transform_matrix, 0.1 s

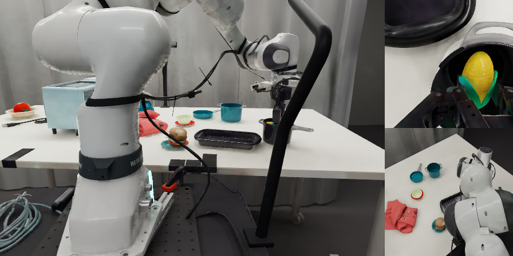R 445 -528 59, -1 2 -100, 85 -53 -2, 35. Camera -485 -121 338, 96 -8 -28, -8 -100 0
matrix: 0.531 0.847 -0.013 0.445 0.847 -0.531 0.020 -0.528 0.010 -0.021 -1.000 0.059; gripper: 0.035

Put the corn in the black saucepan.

matrix: 0.539 0.843 0.002 0.449 0.843 -0.539 0.000 -0.530 0.001 0.002 -1.000 0.058; gripper: 0.000
